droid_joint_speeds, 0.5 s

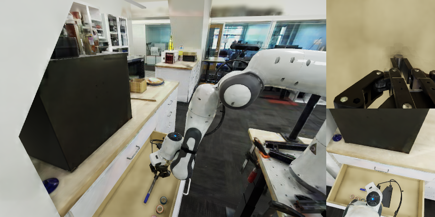R joints -7 85 2 -86 -4 188 -91, 611 -34 -272, 27 2 -96, -96 2 -27, 14. Camera 420 471 469, 27 -85 -45, -95 -32 3

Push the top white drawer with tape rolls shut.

[-0.01, 0.02, 0.01, 0.02, 0.00, -0.01, 0.00, 0.71]
